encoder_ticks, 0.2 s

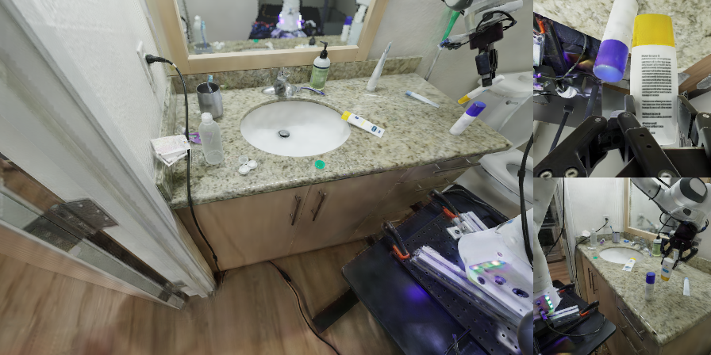R joints -23 31 -18 -89 -16 83 131, 353 -397 168, -68 5 -73, 9 -98 -16, 41. Camera 148 584 495, 53 -34 -78, -51 -86 3
1792,2396,1842,1032,1871,2995,3544,41

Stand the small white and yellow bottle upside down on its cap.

1803,2471,1812,1075,1805,2955,3590,2
